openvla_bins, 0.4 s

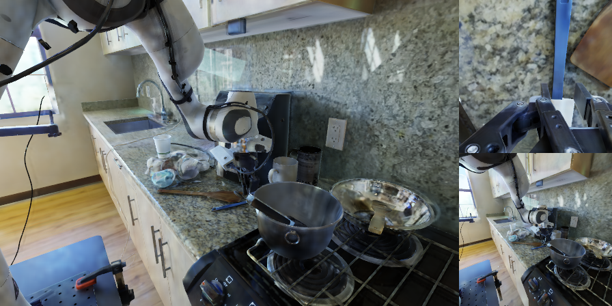R 64 141 797, 9 93 36, -34 -32 89, 32. Camera 443, -1 -94 -34

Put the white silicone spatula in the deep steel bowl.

128 137 131 128 128 128 92
